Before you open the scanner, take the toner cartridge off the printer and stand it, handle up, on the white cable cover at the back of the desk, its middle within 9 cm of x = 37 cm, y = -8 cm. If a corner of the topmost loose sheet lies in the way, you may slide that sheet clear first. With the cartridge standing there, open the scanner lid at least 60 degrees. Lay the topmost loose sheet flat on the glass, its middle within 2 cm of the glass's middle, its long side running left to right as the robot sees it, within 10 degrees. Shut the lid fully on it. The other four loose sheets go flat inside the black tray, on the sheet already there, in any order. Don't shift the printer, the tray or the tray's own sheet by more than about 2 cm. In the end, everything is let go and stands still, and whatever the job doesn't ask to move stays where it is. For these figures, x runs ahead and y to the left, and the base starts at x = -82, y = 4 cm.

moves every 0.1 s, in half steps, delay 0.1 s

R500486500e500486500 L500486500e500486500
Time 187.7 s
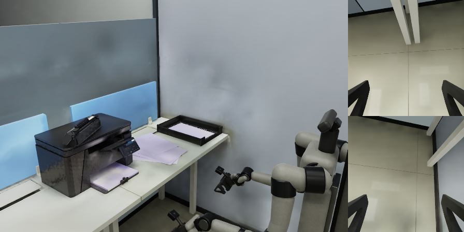C520 R569765654444566551553481583089e661711580 L493764540432566533557518580088e595711480

R501470504e501472502 L502476499e502472499
R501458504e501460502 L502464499e502460499
R501452504e501454502 L502460499e502456499
R501452502e501454502 L502458499e502456499
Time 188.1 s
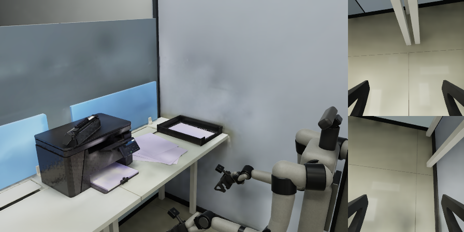C520 R569761654444566551553481583089e661707580 L493760540432566533557518580088e595708480

R499452503e501454502 L503460498e502456499
R501454504e500454500 L502460499e502456499
R501452504e500454500 L502458499e500454500
R499452503e501454502 L502458499e500454500
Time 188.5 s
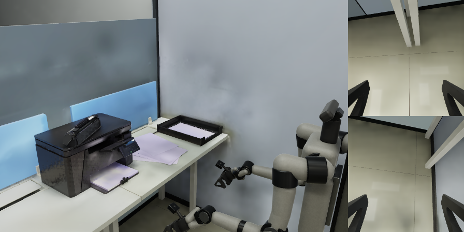C520 R569754654444566551553481583089e661700580 L493753540432566533557518580088e595701480

R499452503e500454500 L503460498e500454500
R502452503e501454502 L503460501e500456500
R501452502e501454502 L503458501e500456500
R499452503e501454502 L502458499e500456500
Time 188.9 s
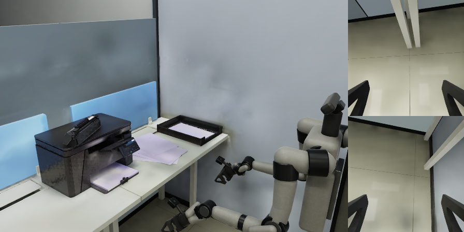C520 R569747654444566551553481583089e661693580 L493746540432566533557518580088e595694480

R502454503e500454500 L502460499e502456499
R502454503e500454500 L503458501e502456499
R502454503e501454502 L502458499e502456499
R501454502e501454502 L502458499e502456499
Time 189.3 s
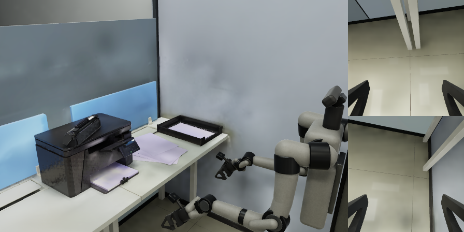C520 R569740654444566551553481583089e661686580 L493739540432566533557518580088e595687480

R501454502e500454500 L502458499e500456500
R502454503e500454500 L502458499e502454499
R502454503e501454502 L502458499e500454500
R501454502e501454502 L502458499e500456500
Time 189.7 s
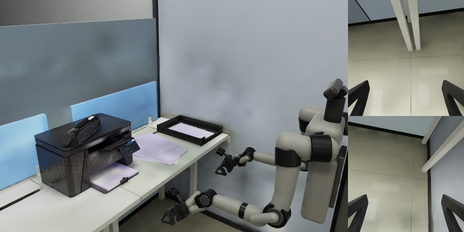C520 R569733654444566551553481583089e661679580 L493732540432566533557518580088e595680480

R501454502e501454502 L502460499e500456500
R502454503e500454500 L502460499e500456500
R501454504e500454500 L503460498e502456499
R501454502e501454502 L503460498e502456499
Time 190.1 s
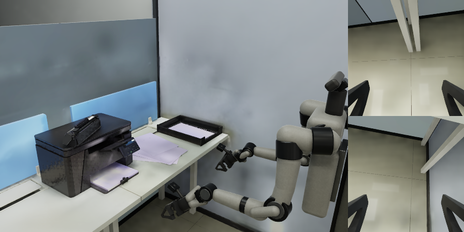C520 R569726654444566551553481583089e661672580 L493725540432566533557518580088e595673480

R499452503e501454502 L502458499e500456500
R501452504e500454500 L502458499e500454500
R501452504e500454500 L502458499e500456500
R499452503e501454502 L502458499e500456500
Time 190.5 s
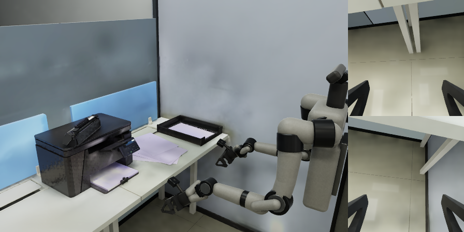C520 R569719654444566551553481583089e661665580 L493718540432566533557518580088e595666480

R499452503e501454502 L502458499e500456500
R499452503e501454502 L502458499e500456500
R501452504e500454500 L502458499e500454500
R501452504e500454500 L502458499e500454500
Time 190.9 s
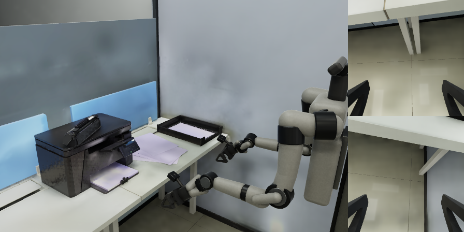C520 R569712654444566551553481583089e661658580 L493711540432566533557518580088e595659480

R499452503e501454502 L503458501e500454500
R500454500e501454502 L503458501e500456500
R501454502e501454502 L502458499e500456500
R501452504e500454500 L500458500e500456500
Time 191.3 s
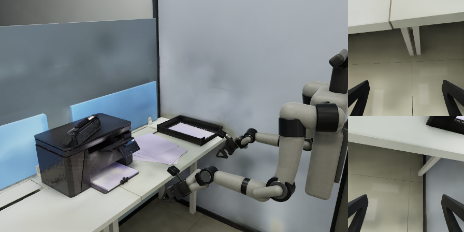C520 R569705654444566551553481583089e661651580 L493704540432566534557518580088e595652480

R499452503e500454500 L500456500e500456500
R501462502e501464502 L502468499e500466500
R499476503e501478502 L502482499e502478499
R502490503e500488500 L502494499e501490502
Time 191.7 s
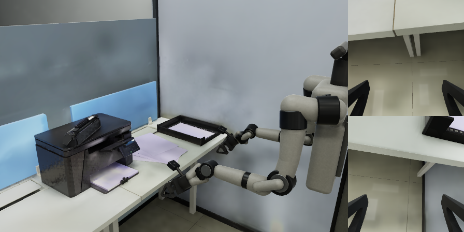C520 R569699654444566551553481583089e661646580 L493697540432565534557518580088e595646480

R502496503e500492500 L502500496e501492502
R502496503e500492500 Le501492502
R502496503e500492500 Le501492502
R502496503
R501496502
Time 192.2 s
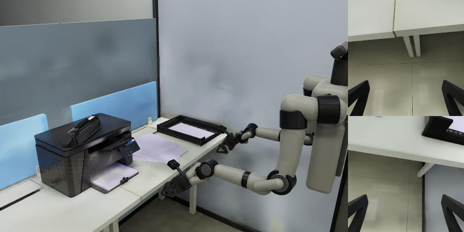C520 R569698654444566551553481583089e661645580 L493697540432566534557518580088e594645480

R501496502
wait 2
L497492507501502502500e494494499
L492474527502512503500e482486495
L486448558504524507500e463474491
L477416588507538510500e442458488
L474390601509548513500e427442484
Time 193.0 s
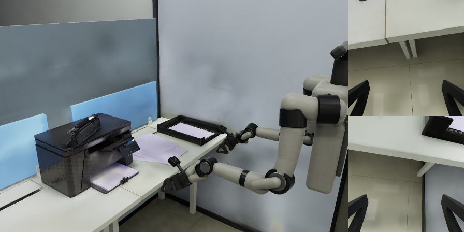C520 R569699654445566551553481583089e661645580 L493693547436564541566518573088e590642478

L483382600504554514500e418426478
L495384587499560513500e413408474
L505384569493564512500e414390468
L508388538485562510500e419372465
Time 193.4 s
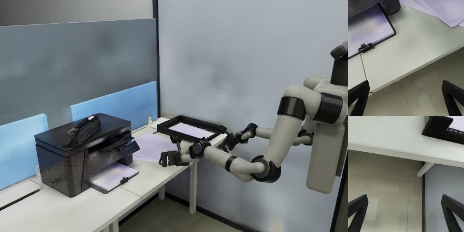C520 R569699654445566551553481583089e661645580 L493672567453559566588522542088e576628474

L510396501478556507500e430354460
L509402463473552503500e446342454
L498406422469544501500e465334451
L490404387467534498500e488332446
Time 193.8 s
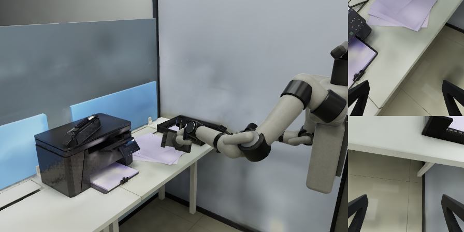C520 R569699654445566551553481583089e661645580 L500655567481569570597526500088e564601466

L490396362469524494500e510334443
L491388342473514492500e532342440
L494382331474506491500e553356438
L502380330481500489500e566374440
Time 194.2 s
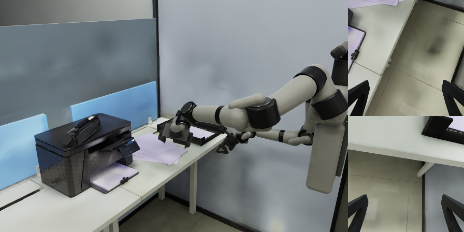C520 R569699654445566551553481583089e661645580 L502639540498584555596516479088e566571455

L513382340488498489500e577392442
L524392352495494489500e582412446
L528402369499492491500e580432451
L531414391503492493500e575450457
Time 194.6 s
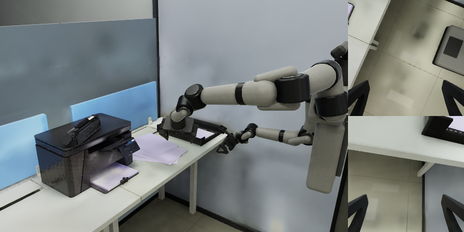C520 R569699654445566551553481583089e661645580 L506620510506588547598504480088e580552444

L530428415506494494500e562464466
L524448438504496495500e547476476
L514468464e527486487
L507482488e511492495
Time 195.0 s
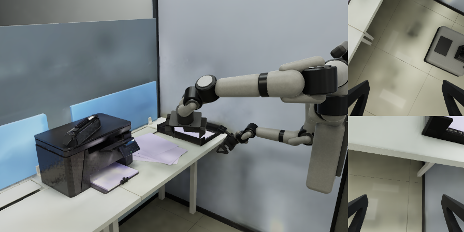C520 R569699654445566551553481583089e661645580 L512610494508587549599500485088e591546438

L503490498
L501494502
L501492502
L501492502
L501492502
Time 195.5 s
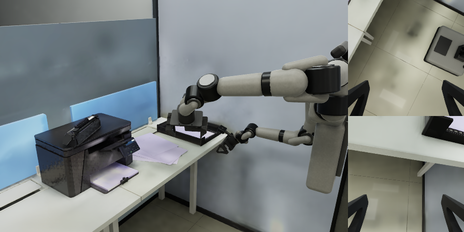C520 R569699654445566551553481583089e661645580 L512609493508587549599500484088e592545437

L500494500
hold
hold
R501480502500496493500
R499464503499492484500
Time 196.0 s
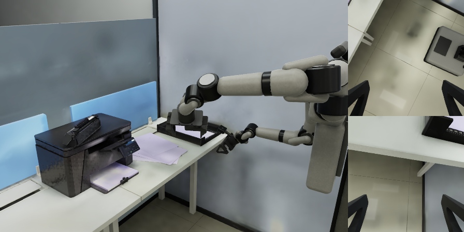C520 R569699653446567551553480583089e661644581 L512608493508587549599500484088e592545437

R491420511497482471500 L500498500502500499490
R484386516496474462500 L500498500502500499490
R483360525499472455500 L499500498500500500484
R487358528498472453500 L500500500500500500490
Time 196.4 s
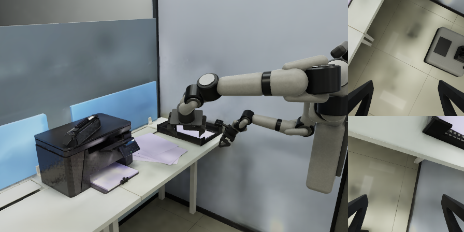C520 R570686654458581542537472589089e659635592 L512608493508586550599500484076e592545437

R491362526497472452500 L500498500500500500484
R499364532498474451500 L500498500500500500490
R498358533500476452500 L499498498500500500484
R493350533500476452500 L500498500500500500490
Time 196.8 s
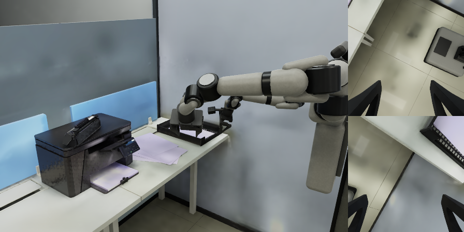C520 R569664656483593531506469595089e649605609 L512608493508586550599500484057e592545437

R497354531498474458500 L500496500500500500488
R492364517497470466500 L500496500500500500493
R524420489491462479487 L500498500500500500495
R559472473484460491487
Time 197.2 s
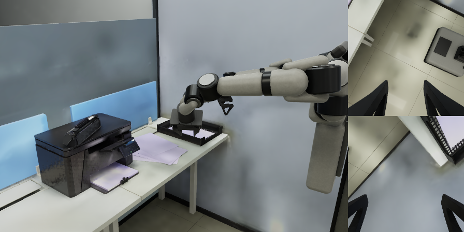C520 R572641661505596528479473594086e641573609 L512608493508586550599500484043e592545437

R611520472476462497479
R636532484477466501487
R637536482478466503480
R630542472477464501488
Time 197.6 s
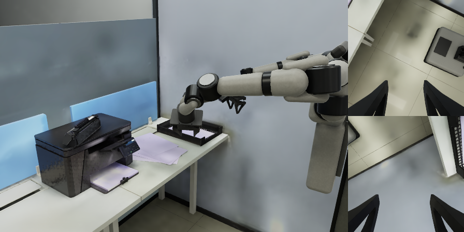C520 R589643654499599514452487587059e664565613 L512608493508586550599500484043e592545437

R623540469478464503480
R619536469478464503488
R591528478482474502488
R564520484488484501500
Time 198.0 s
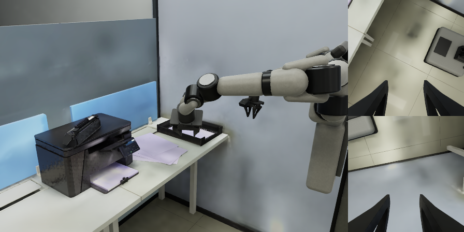C520 R611650648494600499432497573035e684560611 L512608493508586550599500484043e592545437

R528508488493490500500
R509504489497494499500
R503502493
R503502493
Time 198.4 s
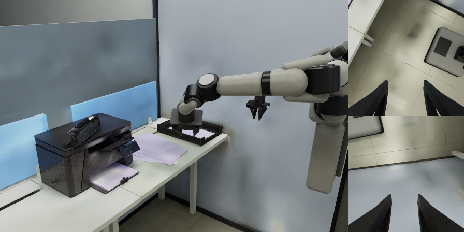C520 R617651647494600495428499569031e689559610 L512608493508586550599500483043e592545437

R502502496
R502502496
R502502496
R502502496
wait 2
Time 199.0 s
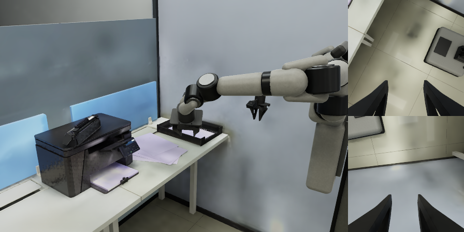C520 R617652646494600494428500569031e689559610 L512608493508586550599500483043e592545437

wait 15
B505500499
B510500499
B515500499
B519500499
B520500499
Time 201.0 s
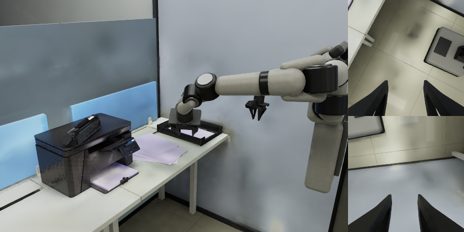C520 R615652647494600494428500569031e687559611 L511608494508586550599500483043e590545438

B520499499
B520499499
B519499499
B519499499
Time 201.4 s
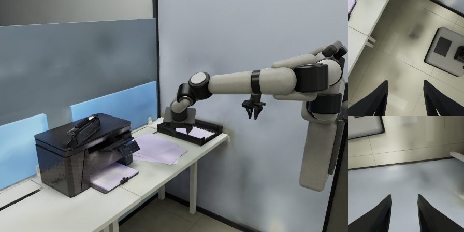C520 R611652650494600494428500569031e683559614 L506608497508586550599500483043e586545441

B519499499
B519499499
B520499499
B520499498
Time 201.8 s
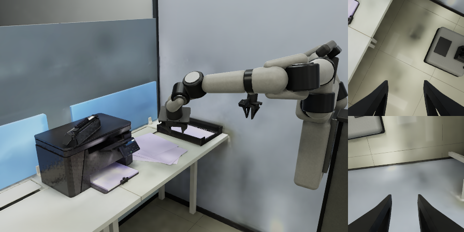C520 R607652653494600494428500569031e679559616 L502608500508586550599500483043e582545444

B520499498
B520498499
B520498499
B519498499
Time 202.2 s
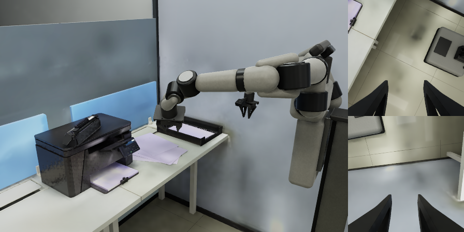C520 R604652656494600494428500569031e676559619 L498608504508586550599500483043e577545447

B519499498
B519499498
B520499499
B520499499
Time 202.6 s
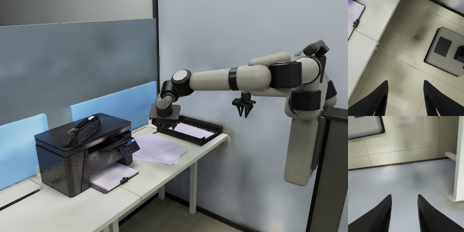C520 R600652659494600494428500570031e672559622 L494608507509586550598500483043e573545450

B520499499
B520498499
B520498499
B520498499
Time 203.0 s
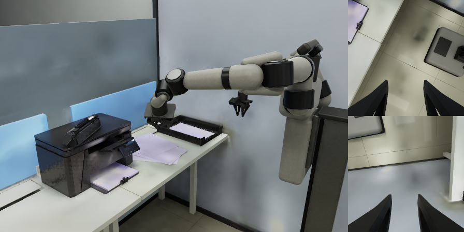C520 R596652662494600494428500570031e668559625 L490608510509586550598500482043e569545453

B519499498
B519499498
B519499499
B520499499
